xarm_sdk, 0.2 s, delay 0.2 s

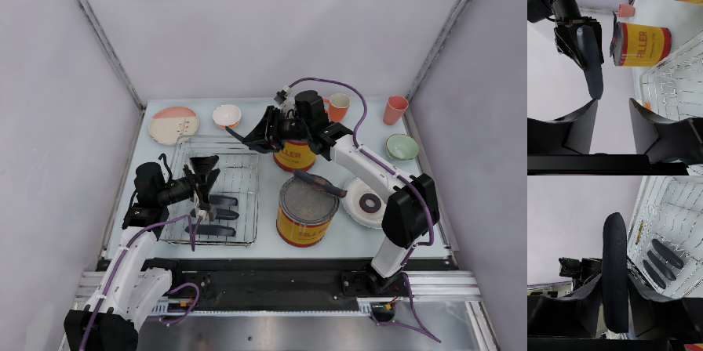R 326 64 303, 24 92 -31, 20 -36 -91, 38. L 264 160 272, 46 -88 -15, -19 7 -98, 49. Camera -176 11 953, 52 2 -86, 0 -100 -2
right.set_servo_cartesian([325.9, 63.9, 303.4, -108.5, -15.8, -9.2])
right.set_gripper_position(368)
left.set_servo_cartesian([264.3, 159.8, 272.3, -99.0, -7.7, -151.2])
left.set_gripper_position(473)

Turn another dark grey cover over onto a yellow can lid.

right.set_servo_cartesian([351.2, 21.3, 298.9, -127.1, -32.6, -9.5])
right.set_gripper_position(230)
left.set_servo_cartesian([266.2, 179.8, 219.2, -117.2, -17.6, -137.9])
left.set_gripper_position(476)
